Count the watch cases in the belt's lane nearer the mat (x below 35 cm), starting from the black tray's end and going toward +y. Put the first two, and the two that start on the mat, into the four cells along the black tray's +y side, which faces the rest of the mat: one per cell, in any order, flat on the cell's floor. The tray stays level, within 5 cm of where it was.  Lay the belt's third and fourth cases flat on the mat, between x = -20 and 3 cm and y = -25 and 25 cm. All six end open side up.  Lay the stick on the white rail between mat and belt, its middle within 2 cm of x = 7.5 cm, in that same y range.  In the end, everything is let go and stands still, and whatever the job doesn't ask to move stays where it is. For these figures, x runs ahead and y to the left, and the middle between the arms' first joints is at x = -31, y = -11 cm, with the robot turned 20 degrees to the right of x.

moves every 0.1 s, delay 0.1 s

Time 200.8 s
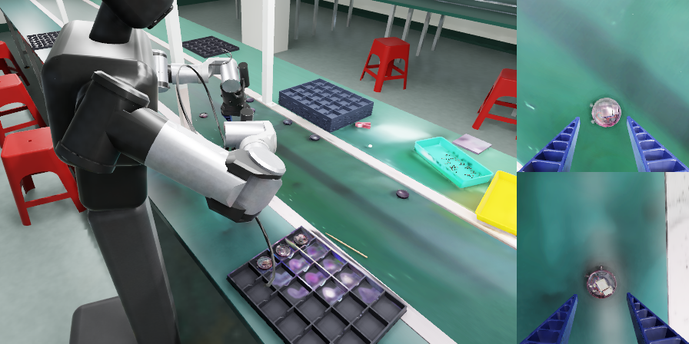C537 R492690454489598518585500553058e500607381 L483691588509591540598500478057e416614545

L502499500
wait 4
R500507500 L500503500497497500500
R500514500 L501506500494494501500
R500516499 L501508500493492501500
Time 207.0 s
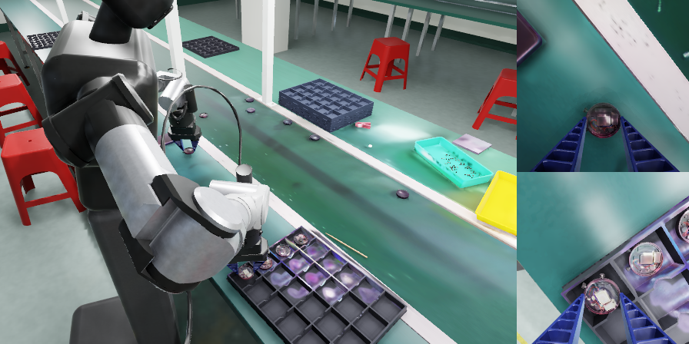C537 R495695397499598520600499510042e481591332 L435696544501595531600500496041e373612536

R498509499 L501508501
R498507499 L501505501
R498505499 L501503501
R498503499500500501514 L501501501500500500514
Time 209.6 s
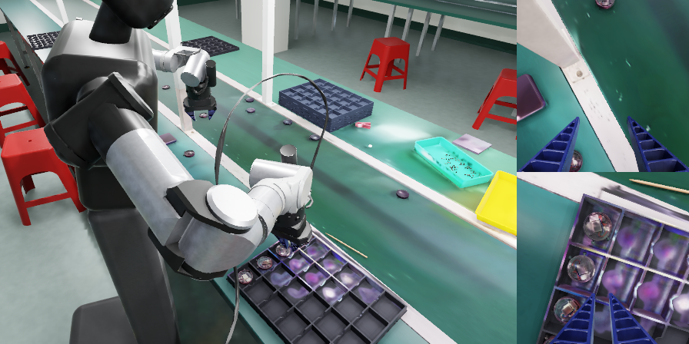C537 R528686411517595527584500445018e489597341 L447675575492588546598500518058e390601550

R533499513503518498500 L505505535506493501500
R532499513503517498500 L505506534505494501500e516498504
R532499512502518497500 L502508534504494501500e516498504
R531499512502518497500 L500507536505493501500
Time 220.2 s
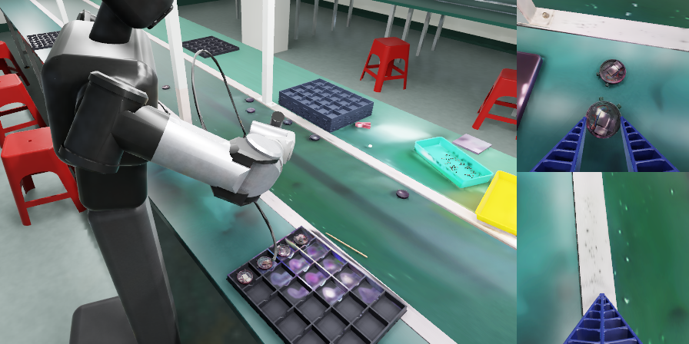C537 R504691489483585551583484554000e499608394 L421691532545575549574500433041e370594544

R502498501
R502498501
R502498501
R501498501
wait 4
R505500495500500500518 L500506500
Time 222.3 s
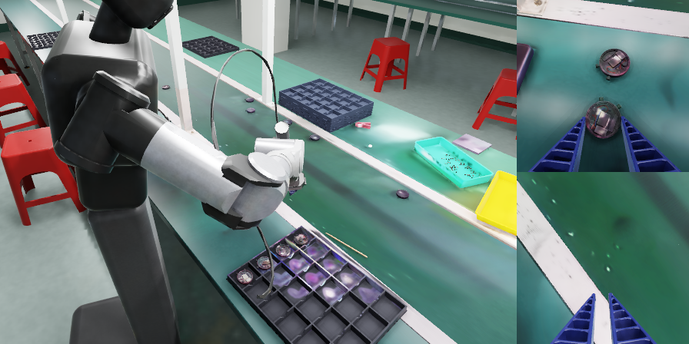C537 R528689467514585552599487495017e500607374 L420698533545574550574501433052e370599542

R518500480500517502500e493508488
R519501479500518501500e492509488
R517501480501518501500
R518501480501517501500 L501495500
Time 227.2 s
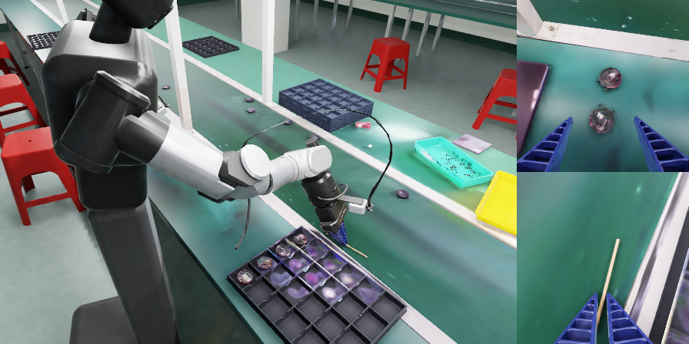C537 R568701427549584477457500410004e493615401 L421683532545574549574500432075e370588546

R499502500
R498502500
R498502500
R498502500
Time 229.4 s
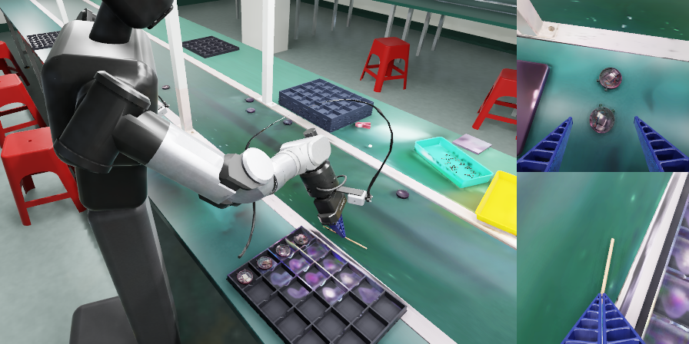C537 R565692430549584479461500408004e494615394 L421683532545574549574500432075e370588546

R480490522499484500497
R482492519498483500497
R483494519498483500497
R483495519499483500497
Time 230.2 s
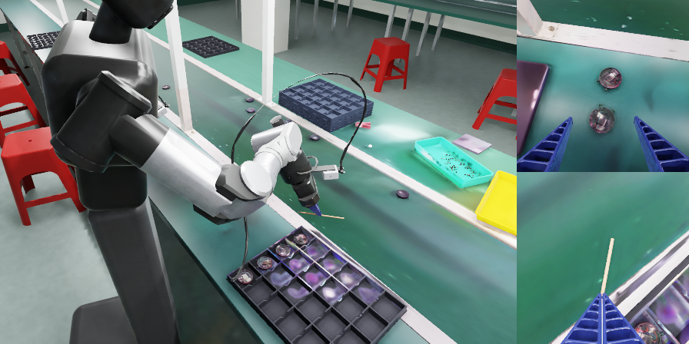C537 R549688446553585500508495400004e493617387 L421683532545574549574500432075e370588546

R482497519499483499497
R482497519498483500497
R482497520498483500497
R484496519499483499497
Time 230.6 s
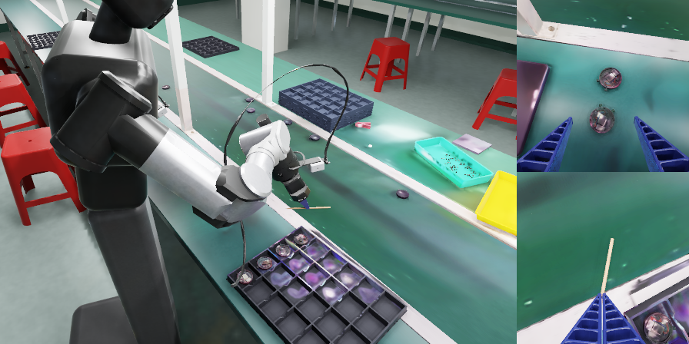C537 R540688454551585511533493406004e493618385 L421683532545574549574500432075e370588546

R484496520499482498497e498503499
R484496520498483498497e498503501
R481498520499484499497
R482498520499483499497
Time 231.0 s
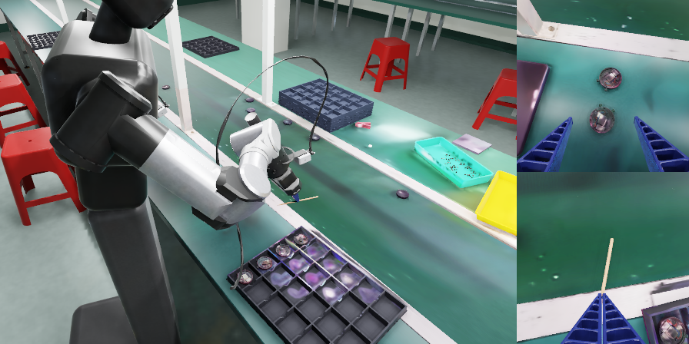C537 R533688462548585522555491417004e493618385 L421683532545574549574500432075e370588546

R483497520499482499497
R484497520499483498497
R484498519499483498497
R483498519498483498497
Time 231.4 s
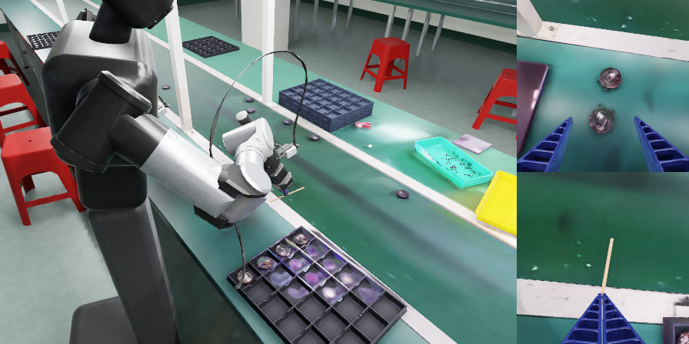C537 R525688469541585532574489434004e493617386 L421683532545574549574500432075e370588546

R485497518499483498497
R486498518499483498497
R489499515499483498497
R490499514499483497497e501499501
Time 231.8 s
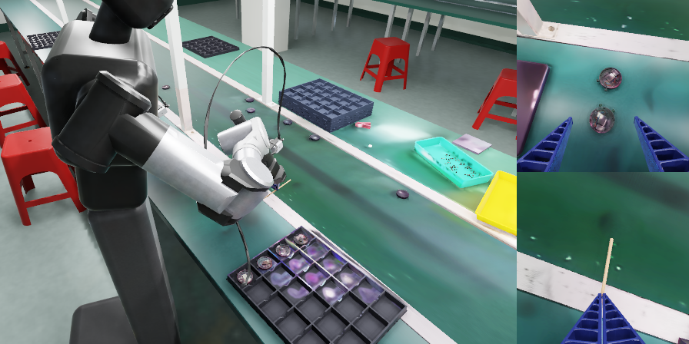C537 R517688477533585540588487455004e494616387 L421683532545574549574500432075e370588546

R491499512499483497497e501499500
R490499512500483498497
R492499510500484498497
R495499509499484497497
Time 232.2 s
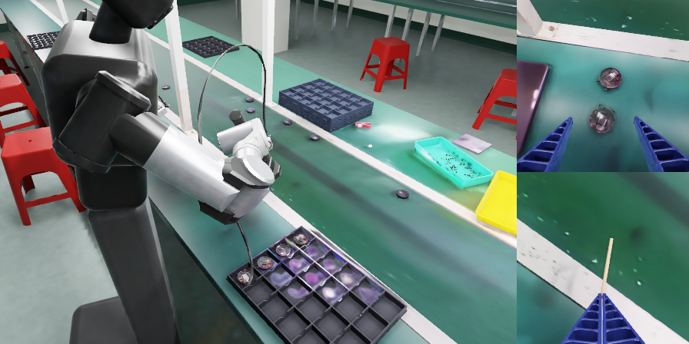C537 R512688481525585547596484478004e495615388 L421683532545574549574500432075e370588546

R495500509499483497497
R496500508499483497497
R497500506500484497497
R497499507500484497497
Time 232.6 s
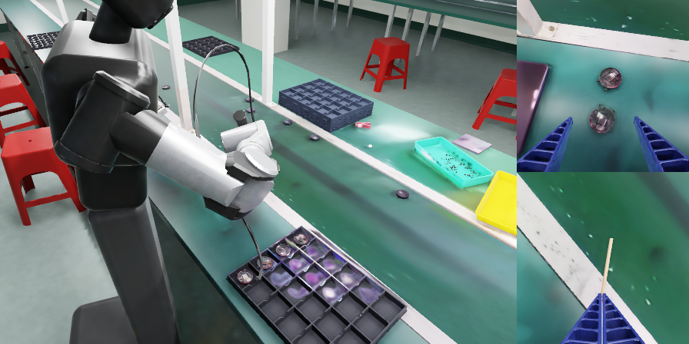C537 R508689485515585551598481503004e497612388 L421683532545574549574500432075e370588546

R498500505500483497497
R499499506500483497497
R500501504500484497497
R499500505500484497497e502496504
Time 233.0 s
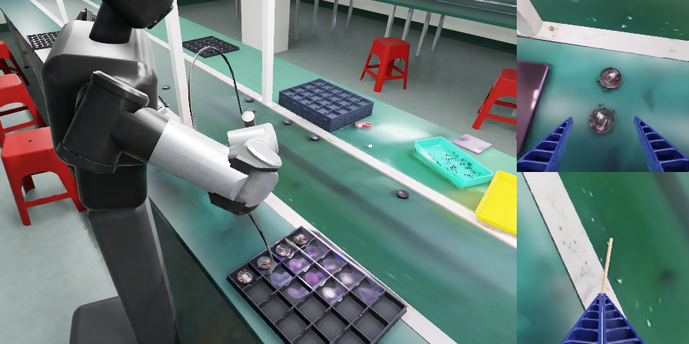C537 R506689487503584554594478528004e499609389 L421683532545574549574500432075e370588546

R500501504500484497497
R500499506501484498497
R501500505500486498497
R501503504500489498497
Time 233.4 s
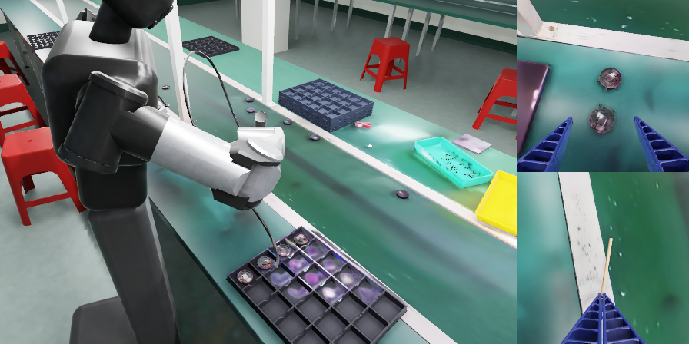C537 R504690489493584553584476549004e500607391 L421683532545574549574500432075e370588546

R500503504501491498497
R502501501500496499497
R502499501
R502498501
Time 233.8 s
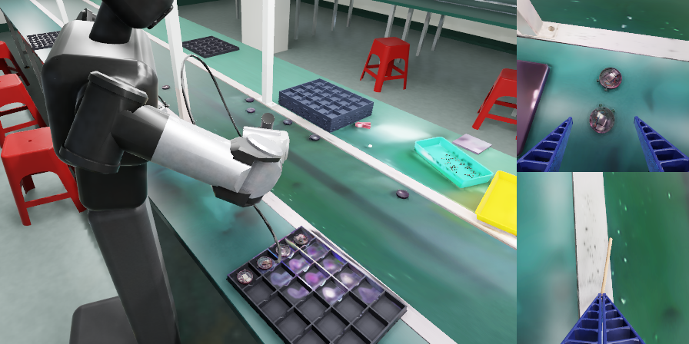C537 R504691489489584553580476555004e500607393 L421683532545574549574500432075e370588546

R502498501
R503498500
R503499500
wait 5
R499505501500496499497
R497511502500493499497
R497512502500496501497
R499511500
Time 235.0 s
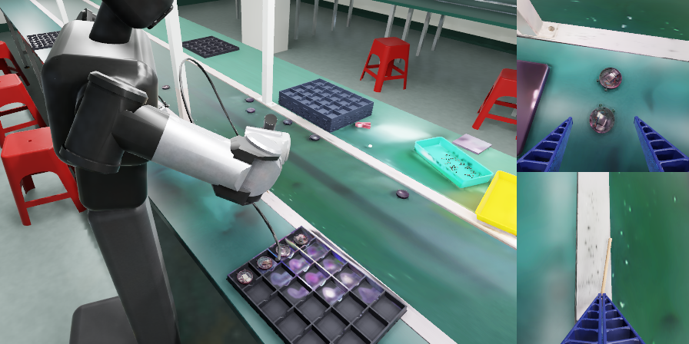C537 R504694490487584552576474560003e499608394 L421683532545574549574500432075e370588546

R499511499
R498510500
R498508499
R498506499e501497503
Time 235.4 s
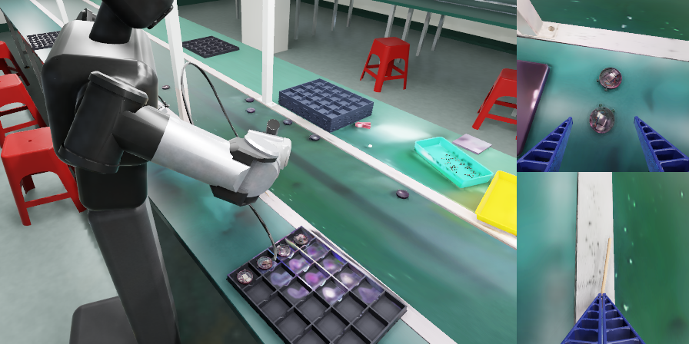C537 R504697490487584552576474560003e498609395 L421683532545574549574500432075e370588546

R497505500e502495503
R500503500
R499501500500500500514
R498500500500500500508
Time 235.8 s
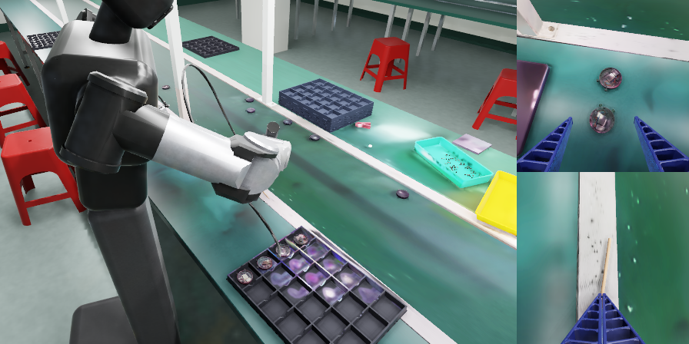C537 R504699490487584552576475560006e499608396 L421683532545574549574500432075e370588546

R499500500500500500505
hold
hold
hold
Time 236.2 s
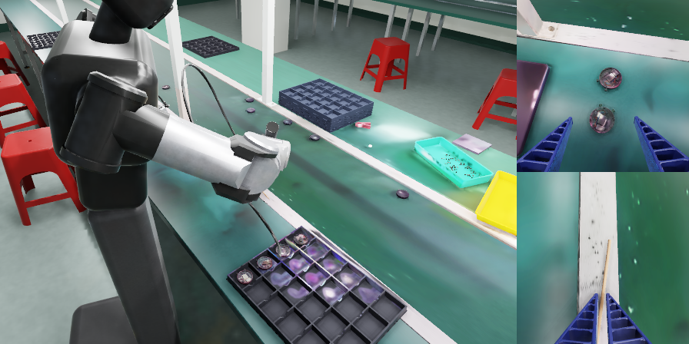C537 R504699490487584552576475560012e499607396 L421683532545574549574500432075e370588546

hold
R500494500
R500487500
R499477498500502500508
R499469495500505500508
R498466492501508499540
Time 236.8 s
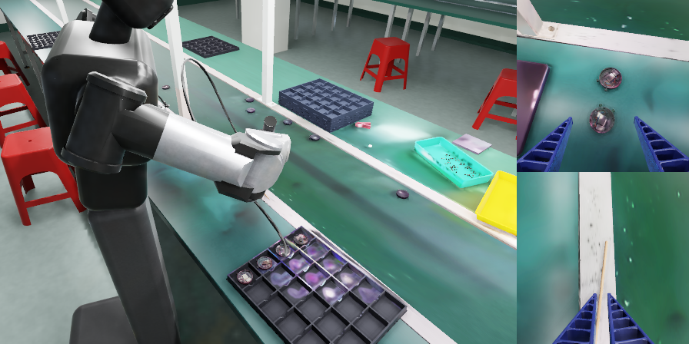C537 R504691488489585552579476556018e501604393 L421683532545574549574500432075e370588546

R497467490501511499540
R496481494501506500527
R497492500501500500508
hold
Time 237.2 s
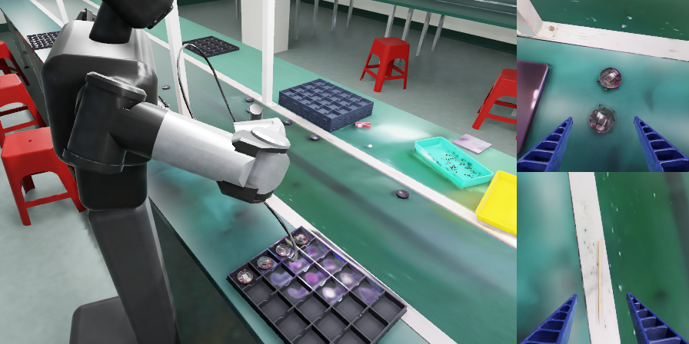C537 R503683486494584554584475548059e504600387 L421683532545574549574500432075e370588546

hold
hold
hold
hold
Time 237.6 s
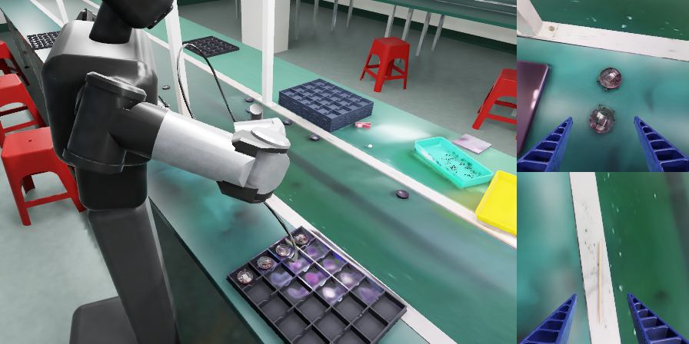C537 R503683486494584554584475549059e504600387 L421683532545574549574500432075e370588546

hold
hold
hold
hold
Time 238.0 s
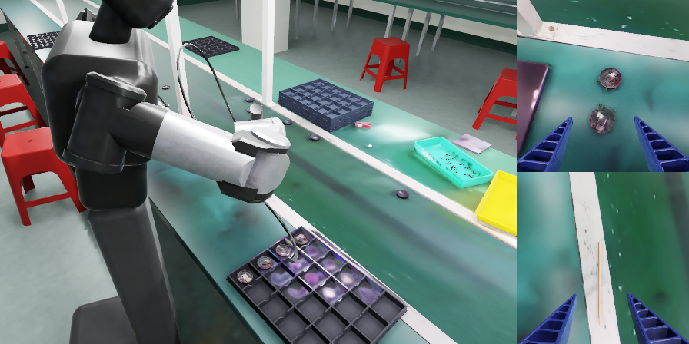C537 R503682486494584554584475548059e504600387 L421683532545574549574500432075e370588546

hold
hold
hold
hold
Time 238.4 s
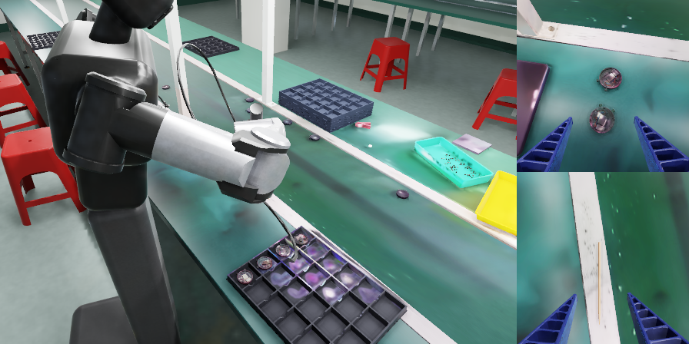C537 R503682486494584554584475548059e504600387 L421683532545574549574500432075e370588546

done
